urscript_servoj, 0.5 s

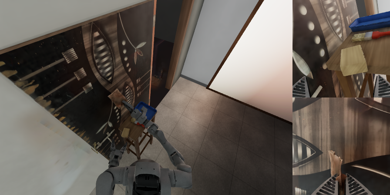R joints -29 -13 -38 -122 122 -3 -16, 518 223 103, 51 78 36, 20 31 -93, 10. L joints 148 -6 -9 -166 10 -3 -7, 285 263 -208, 93 0 -36, -11 -95 -28, 119. Camera -61 13 906, 62 2 -78, 4 -100 1
servoj([-0.5081, -0.2236, -0.6675, -2.1228, 2.1250, -0.0609, -0.2794]) # right
rq_move(234) # right
servoj([2.5750, -0.0966, -0.1636, -2.8963, 0.1682, -0.0474, -0.1182]) # left
rq_move(2) # left

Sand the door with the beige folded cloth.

servoj([-0.2143, -0.1636, -0.4768, -1.9049, 2.3427, -0.1730, -0.3879]) # right
rq_move(247) # right
servoj([2.5793, -0.0703, -0.1678, -2.8982, 0.1596, -0.0403, -0.0986]) # left
